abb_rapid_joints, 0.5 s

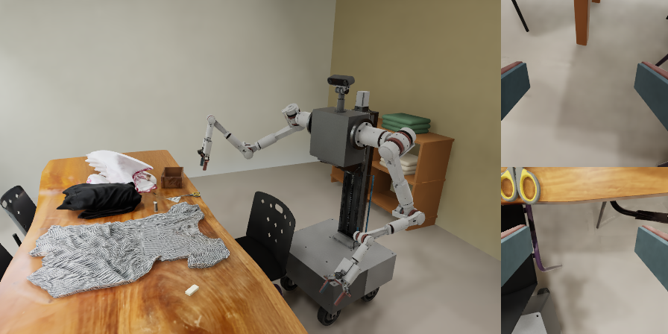R joints 147 -62 -81 -75 13 123 -7, 633 -584 125, 22 -5 -97, -23 -97 0, 78. L joints -66 -79 96 -110 5 36 -18, 554 477 -165, 76 1 -65, 2 -100 1, 78. Torso joints 465. Base. Camera 1451 1253 858, -51 -79 -34, -84 54 0
T_ROB_R: MoveAbsJ [147.3,-61.6,-81.3,-75.1,12.5,123.2,-6.7], vmax, fine, tool0;
T_ROB_R: g_MoveTo 77.8;
T_ROB_L: MoveAbsJ [-65.9,-79.1,95.9,-110.3,5.3,36.3,-17.6], vmax, fine, tool0;
T_ROB_L: g_MoveTo 78.2;
Set_torso [464.9];
Set_base [0.0,0.0,0.0];

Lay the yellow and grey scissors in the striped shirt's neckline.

Set_base [24.1,7.0,1.1];
